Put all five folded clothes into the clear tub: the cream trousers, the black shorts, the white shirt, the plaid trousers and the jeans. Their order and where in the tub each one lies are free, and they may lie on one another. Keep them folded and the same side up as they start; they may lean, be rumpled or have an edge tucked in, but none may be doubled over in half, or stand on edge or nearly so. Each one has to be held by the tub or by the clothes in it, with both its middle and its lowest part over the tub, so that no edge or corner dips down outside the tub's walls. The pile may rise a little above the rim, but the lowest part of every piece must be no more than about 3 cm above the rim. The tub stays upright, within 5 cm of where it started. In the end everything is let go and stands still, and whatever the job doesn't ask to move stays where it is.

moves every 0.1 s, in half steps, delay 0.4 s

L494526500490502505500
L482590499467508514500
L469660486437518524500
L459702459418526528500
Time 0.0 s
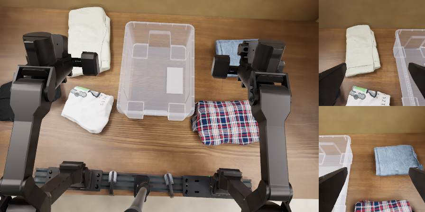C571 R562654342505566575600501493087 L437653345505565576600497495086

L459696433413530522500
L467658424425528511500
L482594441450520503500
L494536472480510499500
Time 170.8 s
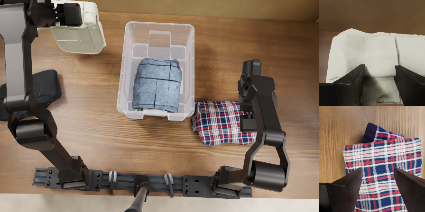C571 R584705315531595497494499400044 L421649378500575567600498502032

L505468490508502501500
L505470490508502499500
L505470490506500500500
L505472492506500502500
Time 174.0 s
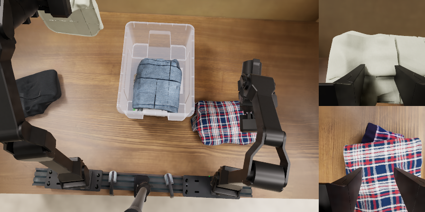C571 R584705315531595497494499400044 L426615366504554584600499496032

hold
hold
hold
hold
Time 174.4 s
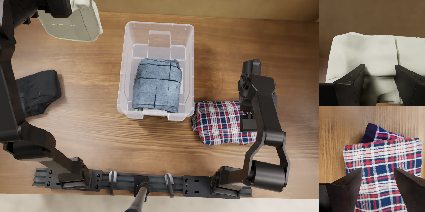C571 R584705315531595497494499400044 L426615366504554584600499496032

hold
hold
hold
hold
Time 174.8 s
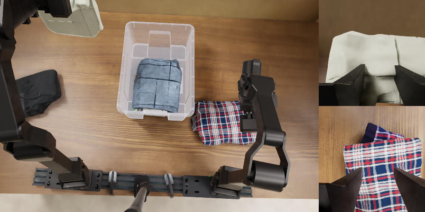C571 R584705315531595497494499400044 L426615366504554584600499496032

hold
hold
hold
hold
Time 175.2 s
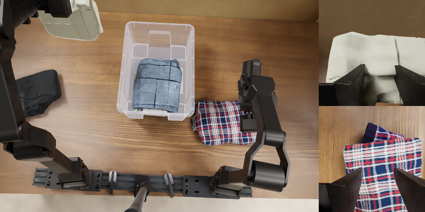C571 R584705315531595497494499400044 L426615366504554584600499496032

hold
hold
hold
hold
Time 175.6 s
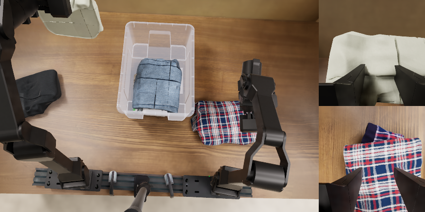C571 R584705315531595497494499400044 L426615366504554584600499496032

hold
hold
L510502503500502500500
L539504507500504498500
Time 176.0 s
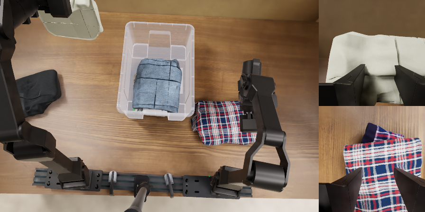C571 R584705315531595497494499400044 L426615366504554584600499496032

L579510513500508496500
L613512514500510494500
L641514509500512494500
L660514497501514492500
L669514485501514492500
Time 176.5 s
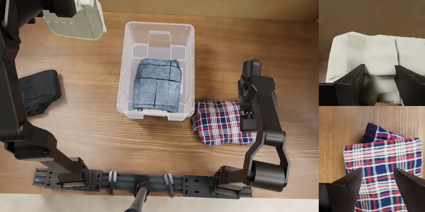C571 R584705315531595497494499400044 L432615367506554584600499494032

L666514471501514492500
L652510458503514492500
L629510455501512492500
L599508459502508494500
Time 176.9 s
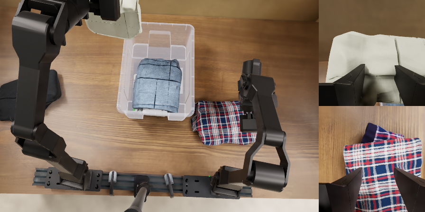C571 R584705315531595497494499400044 L461618367516553583599495485032

L560502472502504496500
L523502488
hold
hold
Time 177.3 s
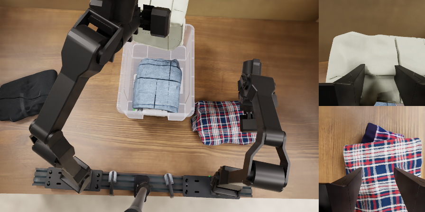C571 R584705315531595497494499400044 L490620359526551582596490475032

hold
hold
hold
hold
